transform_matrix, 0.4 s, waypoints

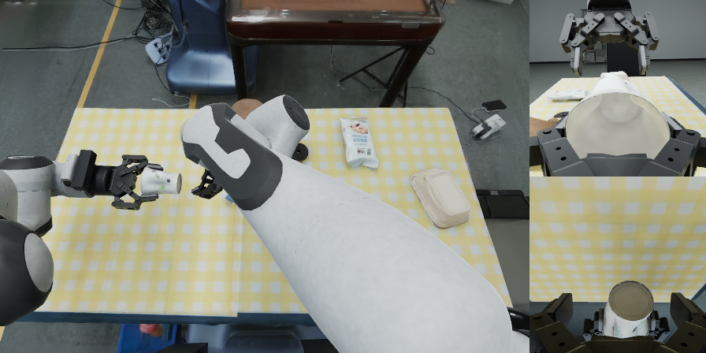R 512 98 236, 0 67 -74, -100 2 1, 85. L 505 207 210, -4 -100 -9, -100 4 -2, 67. Camera 228 -60 867, 40 -1 -92, -3 -100 0
right matrix: -0.017 -1.000 0.005 0.512 -0.740 0.016 0.672 0.098 -0.672 0.008 -0.741 0.236; gripper: 0.085
left matrix: -0.022 -0.999 -0.036 0.505 -0.087 0.038 -0.995 0.207 0.996 -0.019 -0.088 0.210; gripper: 0.067

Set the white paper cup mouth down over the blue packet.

right matrix: -0.013 -1.000 0.010 0.521 -0.722 0.016 0.692 0.111 -0.692 0.002 -0.722 0.235
left matrix: -0.005 -1.000 -0.022 0.518 -0.033 0.023 -0.999 0.208 0.999 -0.005 -0.033 0.212; gripper: 0.066
